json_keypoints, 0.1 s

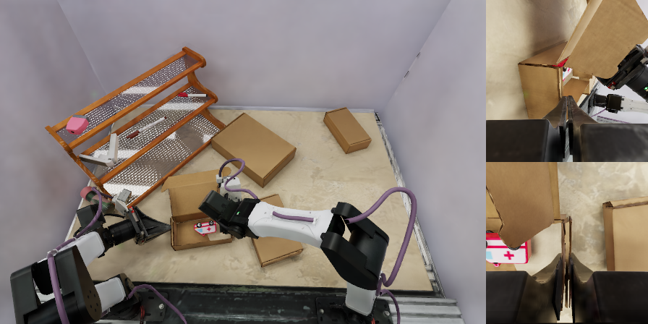R 239 43 43, 55 15 -82, 21 -98 -4, 8. L 208 234 68, 57 -75 -33, 6 -37 93, 0. Camera -89 -3 856, 56 1 -83, 3 -100 0
{"right": {"points": [172.8, 24.7, 141.4, 235.8, 56.7, 43.4, 241.8, 29.3, 42.3]}, "left": {"points": [139.5, 323.8, 108.0, 208.5, 230.1, 77.1, 207.2, 237.5, 58.6]}}

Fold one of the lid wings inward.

{"right": {"points": [173.1, 24.6, 141.6, 236.8, 53.3, 43.5, 241.3, 32.6, 42.6]}, "left": {"points": [138.7, 323.5, 107.6, 207.7, 229.9, 76.4, 206.3, 237.2, 57.8]}}
